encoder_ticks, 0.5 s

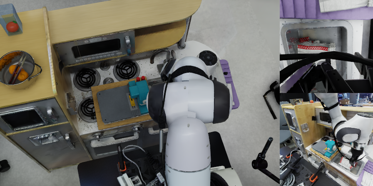R joints -7 48 -13 -110 31 160 -134, 566 -231 96, 8 -1 -100, -100 1 -8, 43. Camera -21 131 1462, 41 -8 -91, -19 -98 0
1963,2599,1903,794,2401,3867,523,43

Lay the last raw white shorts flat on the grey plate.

1802,2636,1903,841,2384,3829,399,42
